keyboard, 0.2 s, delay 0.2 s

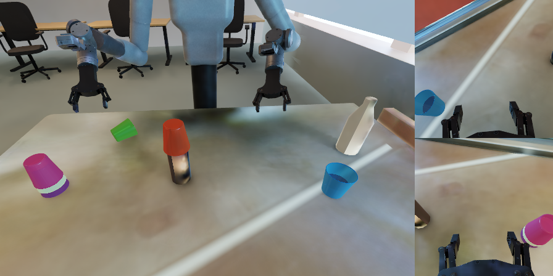R -353 278 537, 22 57 -79, -96 -2 -28, 72. L 186 308 555, -19 54 -82, -91 23 35, 72. Camera 514, -2 60 80, 100 3 0

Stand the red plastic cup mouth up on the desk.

L> a18 f1 s3 k7 e9 l9
